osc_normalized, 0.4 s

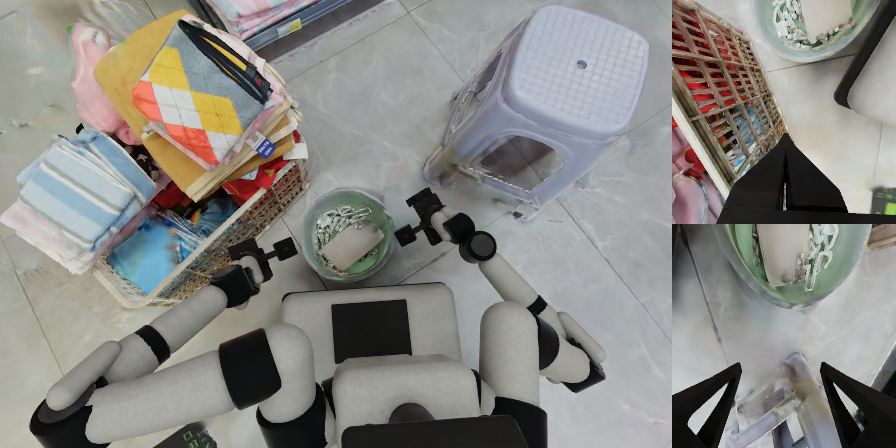R 369 -163 225, 26 13 -96, 85 45 29, 89. L 279 265 300, 26 -4 -96, -92 -31 -23, 0. Camera 137 86 1249, 22 -2 -98, -8 -100 0

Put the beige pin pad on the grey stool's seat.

[-0.195, 0.364, -0.112, 0.001, 0.016, 0.105, -0.98, 0.000, 0.000, 0.000, 0.000, 0.000, 0.000, 0.99]
